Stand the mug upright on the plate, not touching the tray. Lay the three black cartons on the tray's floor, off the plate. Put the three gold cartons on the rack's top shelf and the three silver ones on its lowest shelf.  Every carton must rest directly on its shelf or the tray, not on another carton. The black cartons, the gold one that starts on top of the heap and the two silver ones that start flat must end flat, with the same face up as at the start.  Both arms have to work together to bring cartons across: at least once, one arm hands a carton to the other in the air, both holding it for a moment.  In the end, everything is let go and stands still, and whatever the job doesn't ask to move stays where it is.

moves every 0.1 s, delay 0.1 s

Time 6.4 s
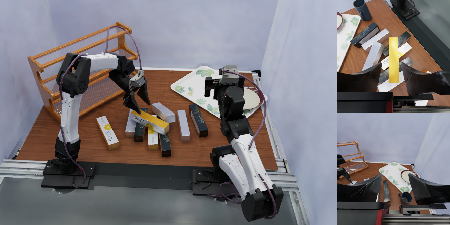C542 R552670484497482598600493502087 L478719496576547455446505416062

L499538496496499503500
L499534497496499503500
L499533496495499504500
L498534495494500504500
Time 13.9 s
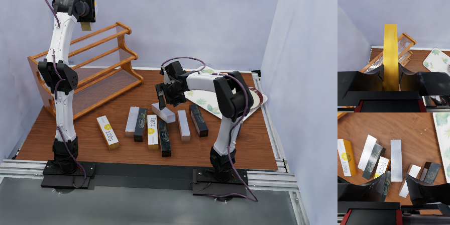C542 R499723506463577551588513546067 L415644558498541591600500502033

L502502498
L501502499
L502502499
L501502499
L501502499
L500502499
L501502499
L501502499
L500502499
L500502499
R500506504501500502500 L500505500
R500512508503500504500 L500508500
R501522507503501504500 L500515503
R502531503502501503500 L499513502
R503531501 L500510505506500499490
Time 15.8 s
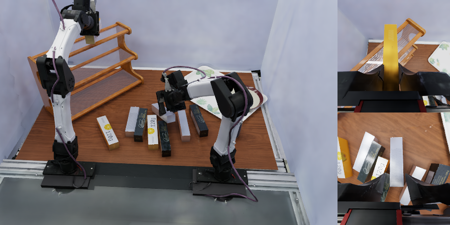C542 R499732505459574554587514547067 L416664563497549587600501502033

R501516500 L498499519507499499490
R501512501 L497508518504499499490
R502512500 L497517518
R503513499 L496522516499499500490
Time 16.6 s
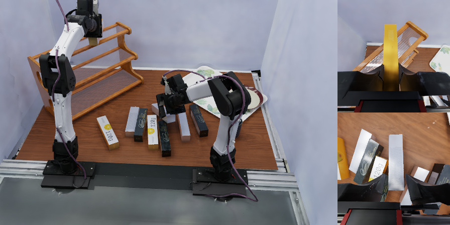C542 R499736505459574553587515546067 L417669569497547588600501502033

L494506505
L494506505
L494507504
L494504502
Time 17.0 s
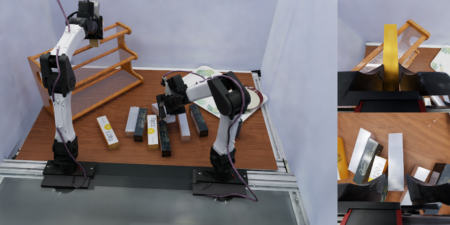C542 R499737505459574553587515546067 L417671570498546589600501502033

L493504499
L493504498
L493504497
L493504496
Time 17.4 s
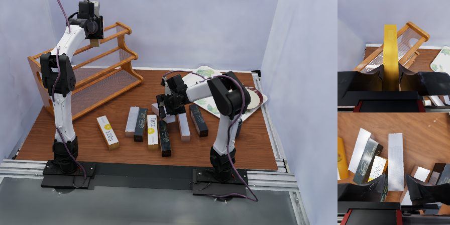C542 R499737505459574553587515546067 L417671571498544590600501502034

L493504496
L493505496
L494505497
L495505497497500500490
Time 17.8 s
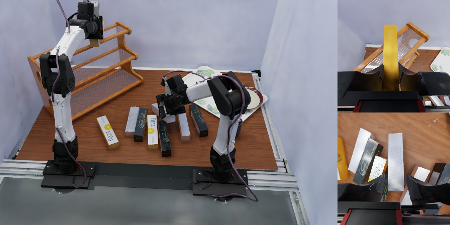C542 R499737505459574553587515546067 L416671571498543590600500503034

L497505497497500500490
L499504497497501500490
L501504497
L501504497
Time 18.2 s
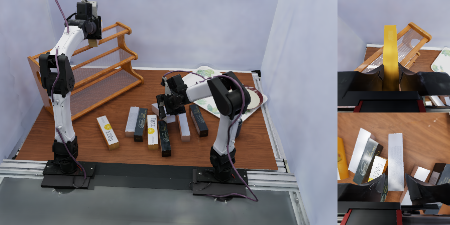C542 R499737505459574553588515546067 L415671571497543590600500503034

L501504497
L501504497
L500504497
L500503497
L500503497
L500503497
L501503498
L501503499
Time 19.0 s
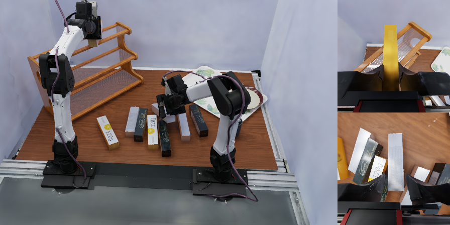C542 R499737505459574553588515546067 L415671571497544590600500503034

L501503499
L501503500
L501503500
L501503500
R500499500500500500460 L501503500499500500531
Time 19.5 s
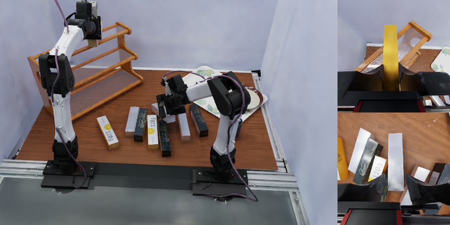C542 R499737505459574553588515546067 L415671570497545589600500503034

R500499500500500500460 L501503500499500500531
R500499500500500500460 L501502500499500500529
R500499500500500500460 L502494506504500500500
R500499500500500500462 L503494506504500499500
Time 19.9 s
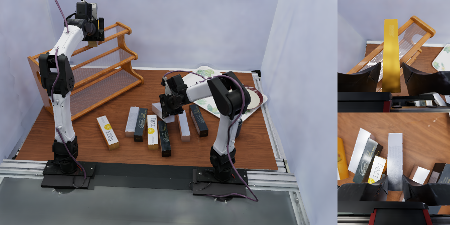C542 R499737505459574553588515546038 L414673569497548587600501503064

R500499500500500500462 L503494506504500499500
R500499500500500500462 L503494506504500499500
L503495506504500499500
L502495505504500499500
L502491499502500500500
L501489492500500500500
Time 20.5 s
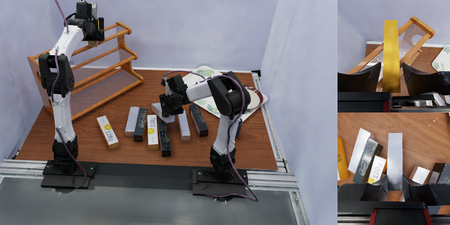C542 R499737505459574553588515546038 L414673569497547588600501503064

R499488504502499501490 L502480482
R499476509503498503490 L501469474499501500500
R499459515505496503490 L505453466502504499500
R497444523507494504490 L508442459505507499500
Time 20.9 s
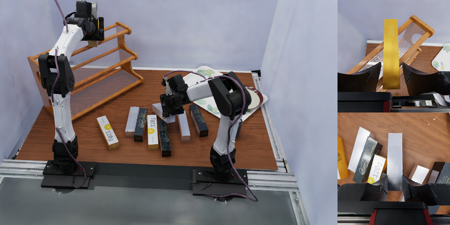C542 R501735504460575552588516545038 L415670567497549587600501503064

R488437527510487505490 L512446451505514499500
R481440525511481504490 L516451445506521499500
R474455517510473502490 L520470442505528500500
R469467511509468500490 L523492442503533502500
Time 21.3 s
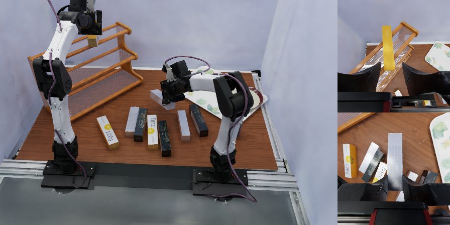C542 R499720512452569554583515554039 L418658557507545589600499492064

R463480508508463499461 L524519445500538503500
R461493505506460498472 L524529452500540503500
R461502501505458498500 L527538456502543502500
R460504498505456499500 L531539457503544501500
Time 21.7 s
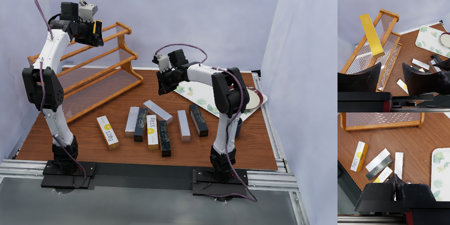C542 R489711515436564542562510578000 L424664540534548581592500461064

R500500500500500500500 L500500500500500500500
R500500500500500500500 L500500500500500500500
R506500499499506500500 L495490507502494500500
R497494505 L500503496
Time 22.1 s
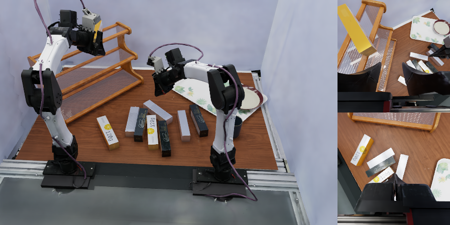C542 R486713514432565533550509586000 L426670537545549575586500449064

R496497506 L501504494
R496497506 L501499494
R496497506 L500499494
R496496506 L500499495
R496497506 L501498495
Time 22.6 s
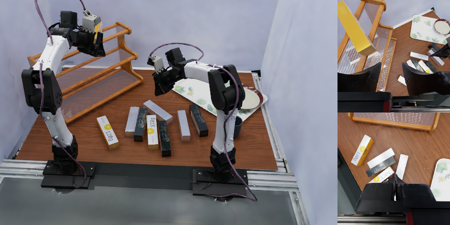C542 R486712514432565534550509586000 L426672537545551574586499449064

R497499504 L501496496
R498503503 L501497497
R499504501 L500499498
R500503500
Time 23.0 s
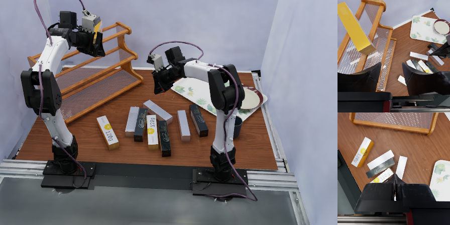C542 R485711516431564534551508586000 L426671536545549575586500449064

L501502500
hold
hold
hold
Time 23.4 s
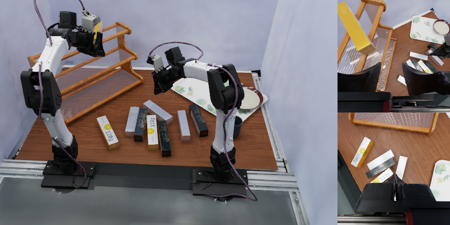C542 R485711516431564534551509586000 L426671535545549575586499449064

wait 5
R505506504503505500540
R509511508506510499540
R516524504506515498540
R522531498506519497523
R521528494506518498519
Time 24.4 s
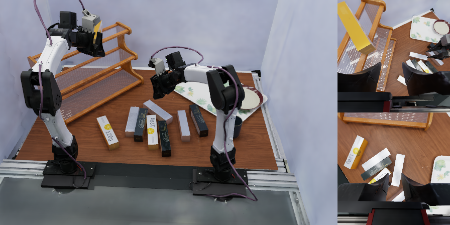C542 R489718517436565541558506581045 L426671535545549575586499449064

R518523494506517500511
R510519496505512501500
R506519497504508501500
R502511500503505501500
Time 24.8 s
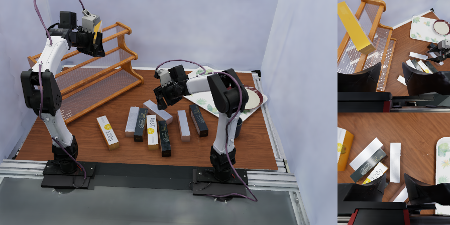C542 R495728513445567550569502572059 L426671535545549575586499449064

R500504500503502501500
hold
R498501498
R499503496
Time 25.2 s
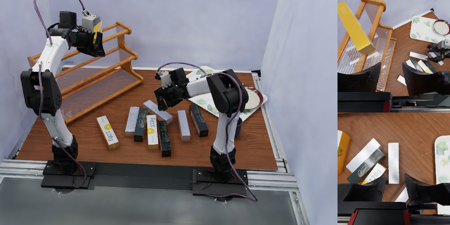C542 R495729514446565554571501570059 L426671535545549575586499449064

R500504496
R500504496
R500502497
hold
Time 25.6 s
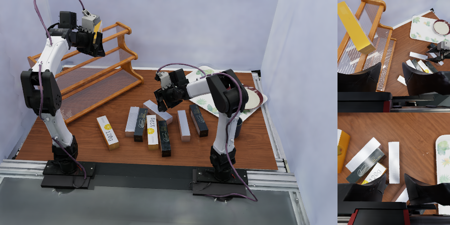C542 R495730514446565554571501570059 L426671535545549575586499449064

hold
hold
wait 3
R501504499502500499500
R502510498503500498500
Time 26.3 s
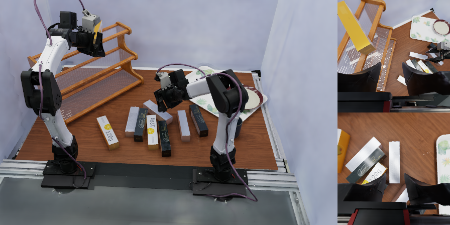C542 R495731513446565554571501570059 L426671536545550574586499449064

R502515498504500498500
R501516501504499498500
R500515504504499499500
R499516506503499499500
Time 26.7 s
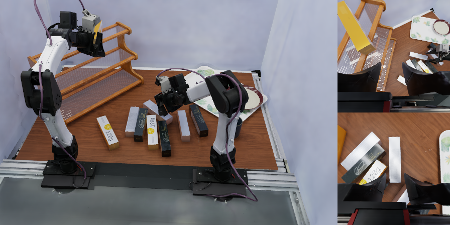C542 R496734512447564555572499570059 L426671536545550574586499449064

R499516505502499498500
R500519503501499497500
R501518502501499497500
R500518502500498497500
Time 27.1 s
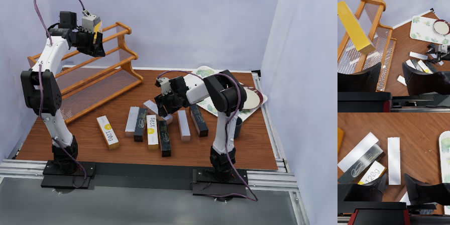C542 R495737513447562557572498569059 L426671536545550574586499449064

R501517502500498497500
R500517502500498497500
R501517501500498497500
R501517501500498497500
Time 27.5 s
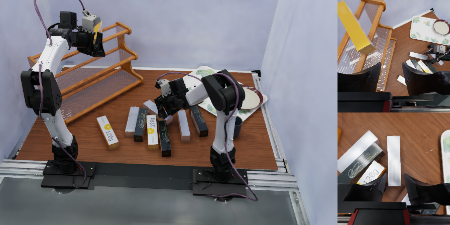C542 R495739513447562557572497570059 L426671536545550574586499449064

R501516501499498497500
R501513501499499497500
R501511501
R501510500
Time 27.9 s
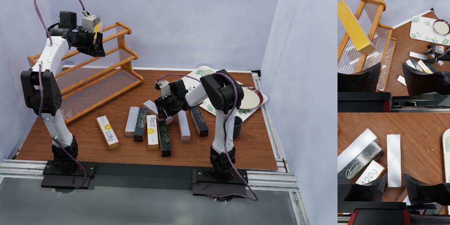C542 R495741513447562557572497570059 L426671535545550574586499449064

R501510500
R501510500
R501509500
R501506500
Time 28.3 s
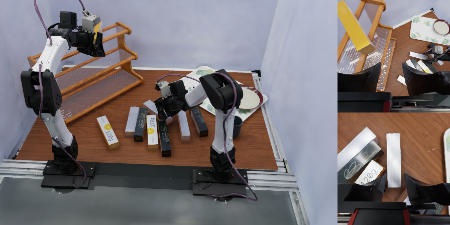C542 R495742513447563557572497570059 L426671535545550574586499449064

R501503500
R501503499
R501502499
R501502499
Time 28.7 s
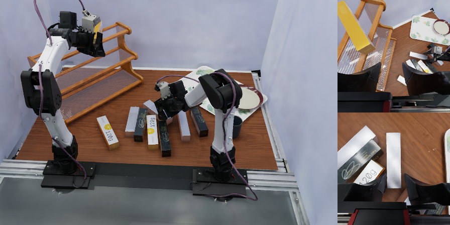C542 R495743513447563557571496570059 L426671535545550574586499449064

R501502499
R501502499
R501502499
R501502499
R501502499
R501502499
R501502499
hold
R501502499
hold
R501501499
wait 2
R501501499500500500460 L500500500500500500506
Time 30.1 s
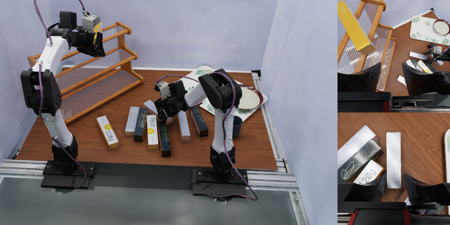C542 R495743513448563557571496570059 L426671535545550574586499449064

R501501499500500500460 L500500500500500500506
R501501499500500500460 L500500500500500500505
R500499500500500501463
R500499500500500501463
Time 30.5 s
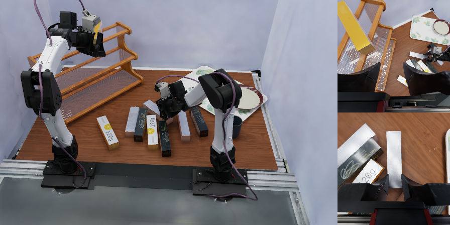C542 R496743513448564556571496571038 L426671535545550574586499449070

R500499500500500501463
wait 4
R496487503502499502490
R494476508504499504490
R495461510504498504490
R496447513504498505490
R495429515505496506490
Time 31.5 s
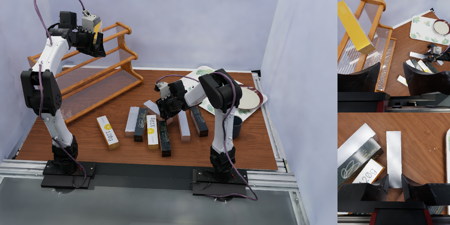C542 R496742512448566555570496571038 L426671535545550574586499449070

R494415520508495508490
R489402522509490509490 L508505496501507499500
R486398521509485509490 L517510491502513499500
R480406516506476506490 L526520484502521499500
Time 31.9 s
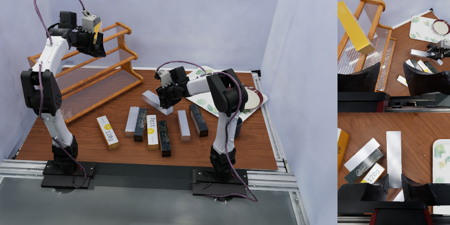C542 R495726516444564552568498574038 L426671535547549573585498447070

R477417510504470504490 L531530478503526500500
R473439500502464501490 L537535472504531500500
R472464493499460499490 L540535468507534499500
R474488484497459497490 L542534466508536498500
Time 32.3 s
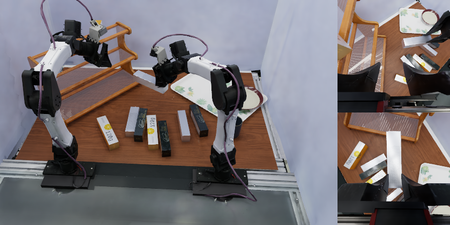C542 R488702522431560540548497588038 L435682529562551560572494430070

R476497481497459497490 L541536465509536497500
R478501482499462499490 L537533467509533497500
R477500483501464502490 L533532468508531496500
R478501485502467504490 L527526474508526497500
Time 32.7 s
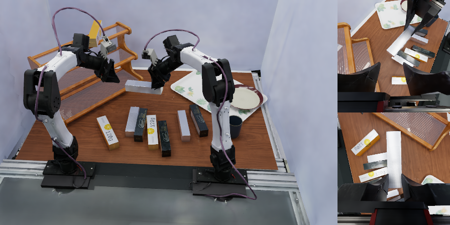C542 R482707519427568508512502599038 L447696519580548536544494410070

R478501486502470505490 L524524478508523497500
R478499489502475506490 L522523483505518497500
R479496490502479506490 L521524486502514498500
R482492492502484507490 L515519490501509498500
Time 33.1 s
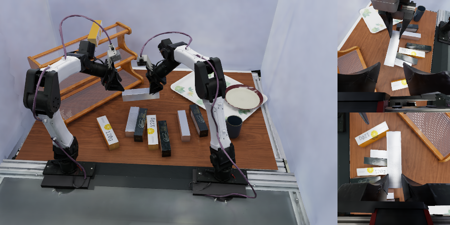C542 R479714517429570490489503599038 L454700514586545523527498404070

R485488495503487507490 L508514493500506499500
R487484496503491508490 L503509495500504499500
R488482497502493508490 L502508496500503499500
R489481497502495508490 L501508496
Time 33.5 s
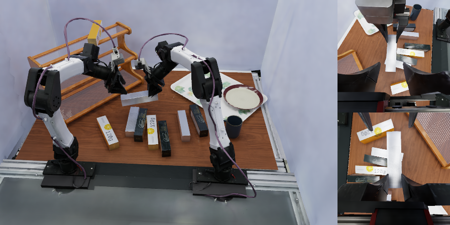C542 R478715517430570485482503598038 L456702513587545521523499403070

R489481498501496508490 L501508495
R488481498501497508490 L501508495
R488482498501497508490 L500507496
R489483498501497507490 L500503498
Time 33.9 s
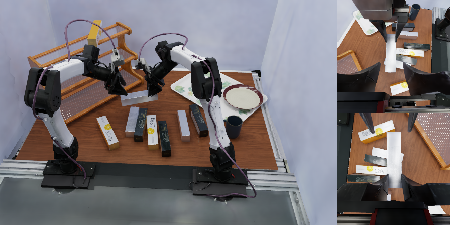C542 R477714516429569484480502598038 L456704512588544519522499402070

R492488498501498506490
R496492499501499504490
R499497499
hold
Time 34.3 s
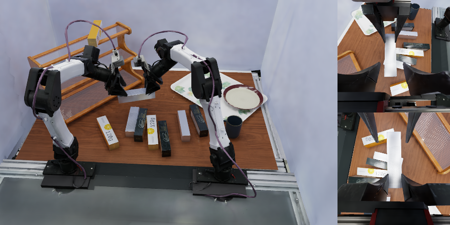C542 R475711516426565483478501598038 L456704512588544518521499402070

R501499501
R501499501
hold
R502499500
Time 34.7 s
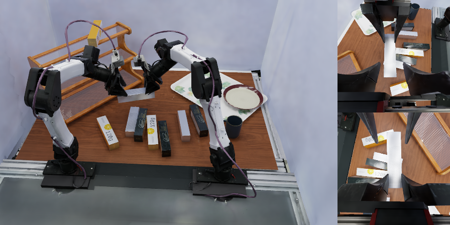C542 R474711516426565483478500597038 L456704512588544518521499402070

R502498500
R502497500
R502497500
R502497500
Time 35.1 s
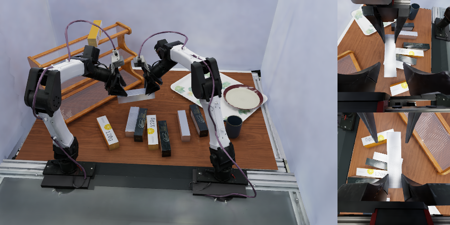C542 R474712516426565483478500597037 L456704512588544518521499402070

R501497500
R501498500
hold
hold
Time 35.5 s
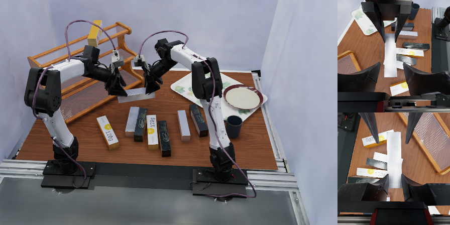C542 R475710516425565483478499597037 L456704512588544518521499402070

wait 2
L497505501501500498500
L494509502503499495500
L494515502503499494500
L495513504504499495500
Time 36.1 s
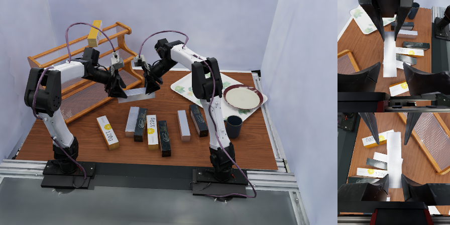C542 R475710516425565483478500597037 L455707511588543518521497402070

L499504506505500495500
L501501507505500496500
L501502506504500497500
L500505504502500498500
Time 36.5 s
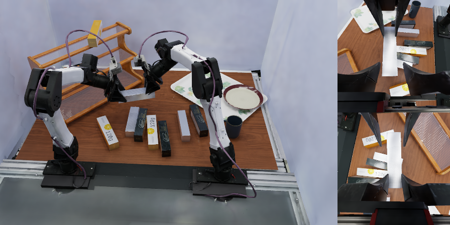C542 R475710516426565483478500597037 L455712511590540519521500402070

L500505504
L500506504
L500507503
L500507503
